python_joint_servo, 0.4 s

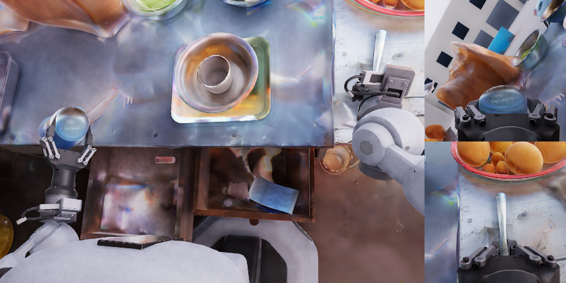R joints -13 8 -48 122 106 -9 45, 472 -359 308, 66 -12 -74, -18 -98 0, 13. L joints 125 -39 -34 -130 10 13 -43, 355 347 385, 99 10 -12, -4 -58 -82, 80. Camera 152 -203 1059, 22 26 -94, 6 -97 -25
right.servo_j([-0.225, 0.145, -0.831, 2.121, 1.856, -0.161, 0.790])
right.gripper.move(0.013)
left.servo_j([2.181, -0.682, -0.602, -2.261, 0.175, 0.226, -0.750])
left.gripper.move(0.080)

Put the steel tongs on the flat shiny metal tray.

right.servo_j([-0.182, 0.099, -0.796, 2.164, 1.908, -0.239, 0.792])
right.gripper.move(0.000)
left.servo_j([2.204, -0.693, -0.435, -2.215, 0.421, 0.421, -0.827])
left.gripper.move(0.039)
